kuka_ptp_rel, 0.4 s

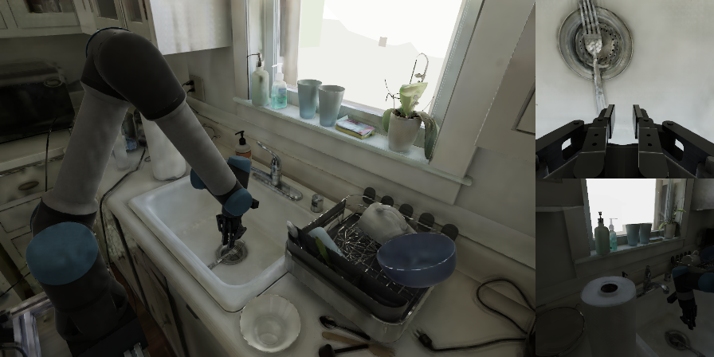R joints -188 -58 123 -137 -97 -11, 427 45 -78, -31 -9 -95, 8 -99 7, 21. Camera 2 -587 665, 59 60 -54, 72 -69 1

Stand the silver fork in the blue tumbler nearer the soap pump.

PTP_REL {A1 2.50, A2 9.09, A3 -3.35, A4 -4.47, A5 2.88, A6 0.87}
GRIP(20.9)
